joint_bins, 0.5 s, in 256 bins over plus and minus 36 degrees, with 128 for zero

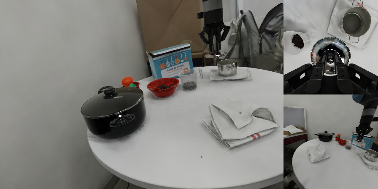R joints -214 -51 82 -120 -90 7, 656 -278 182, -1 0 -100, -66 -75 0, 16. Camera 225 455 365, 76 -52 -38, -62 -75 -22

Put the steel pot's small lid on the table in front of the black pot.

165 111 165 108 128 165 0
